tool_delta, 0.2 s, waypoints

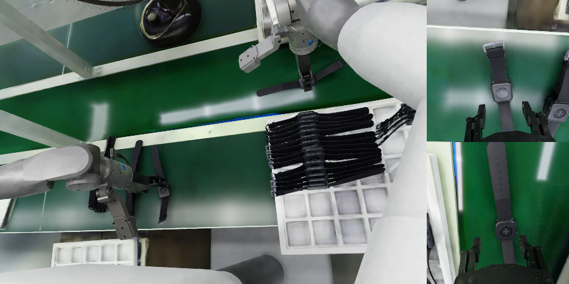R 6 669 383, -1 100 0, -13 0 99, 58. L -406 667 124, 1 100 -1, -99 1 -15, 56. Camera 720, -32 89 32, 94 34 0

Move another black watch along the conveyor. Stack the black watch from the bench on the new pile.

R501509498500499503501 L497501493500500504501
